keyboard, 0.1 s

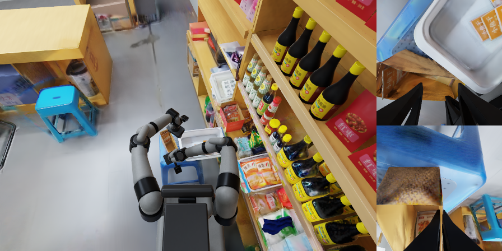R -142 1238 582, -22 87 43, -89 0 -46, 2. L -91 1125 687, 9 99 6, 77 -4 -63, 44. Camera 1306, -2 83 56, 100 2 0

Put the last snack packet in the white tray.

R> x2 L> a9 w4 i2 e2 j2
